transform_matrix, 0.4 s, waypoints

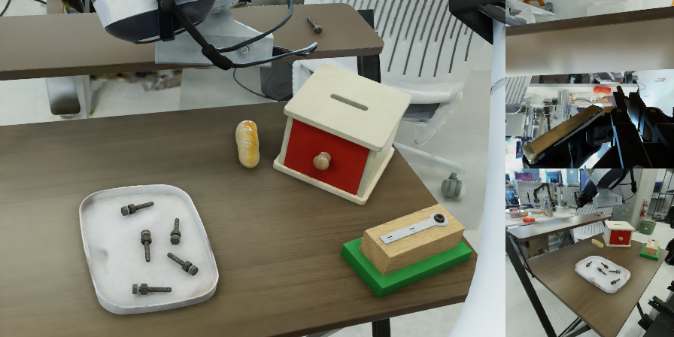R 804 69 222, 79 -4 -61, 3 100 -3, 13. Camera -97 213 690, 74 -22 -63, -17 -98 15
matrix: -0.611 0.033 0.791 0.804 -0.002 0.999 -0.043 0.069 -0.792 -0.028 -0.610 0.222; gripper: 0.013

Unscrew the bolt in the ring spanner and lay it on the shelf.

matrix: -0.538 0.141 0.831 0.841 0.073 0.990 -0.120 0.098 -0.840 -0.004 -0.543 0.187; gripper: 0.000
